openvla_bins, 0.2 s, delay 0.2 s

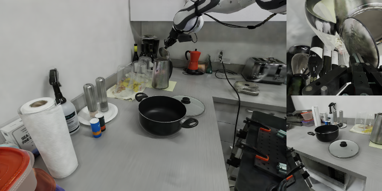R 167 -352 1051, -38 54 75, -75 29 -59, 0. Camera 492, 1 -88 -48

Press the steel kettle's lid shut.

116 143 123 128 127 128 0
